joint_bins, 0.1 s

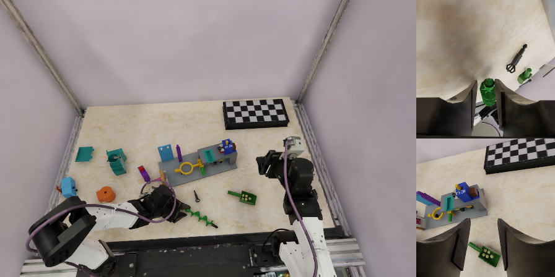R joints -4 37 32 -12 -14 13, 282 -272 229, 93 20 -30, 10 -95 -30, 46. L joints -49 87 26 7 0 -101, 185 33 20, 37 -45 -81, 67 -47 57, 31. Camera -131 -43 983, 56 -3 -83, -6 -100 0

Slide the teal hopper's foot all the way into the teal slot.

128 128 128 128 128 128 132 128 124 127 125 128 128 88
